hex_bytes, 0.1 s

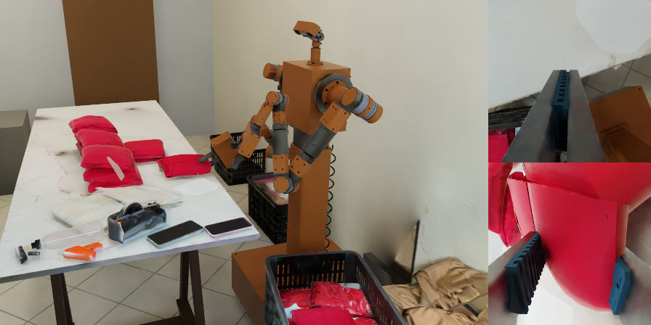R -173 695 1896, -88 46 -11, 36 80 48, 35. L -34 609 1642, -47 88 0, -1 -1 100, 0. Camera 739, 0 34 94, 100 0 0

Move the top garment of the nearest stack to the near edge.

8187EB7F07FF8027F2772800800800800800800FFF
